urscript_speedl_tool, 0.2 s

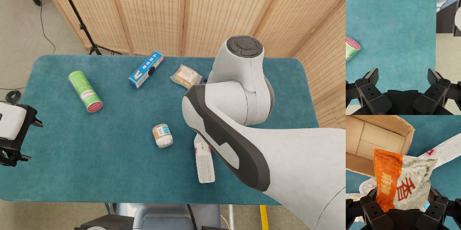R 132 622 257, -2 100 0, -42 -1 -91, 77. L -383 521 126, -1 100 -2, -10 -2 -99, 85. Camera 817, 0 93 36, 100 0 0

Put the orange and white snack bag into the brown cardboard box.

speedl(in_tool([0.074, -0.110, 0.001, -0.01, -0.01, 0.22]), a=5) # right
rq_move(24) # right
speedl(in_tool([0.000, 0.000, 0.000, 0.00, 0.00, 0.00]), a=5) # left
rq_move(0) # left
